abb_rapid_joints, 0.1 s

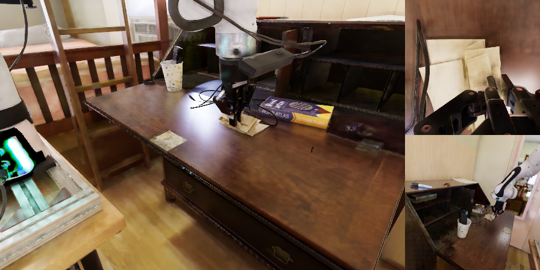R joints -12 18 -24 -132 22 152 -136, 426 -329 31, 8 -1 -100, -99 14 -8, 9. Camera -34 -629 284, 65 59 -48, 67 -75 -2
MoveAbsJ [-12.4,18.4,-24.3,-132.3,22.1,152.1,-135.9], vmax, fine, tool0;
g_MoveTo 8.7;

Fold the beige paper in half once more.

MoveAbsJ [-12.4,16.6,-24.3,-133.4,22.4,152.8,-136.4], vmax, fine, tool0;
g_MoveTo 0.0;
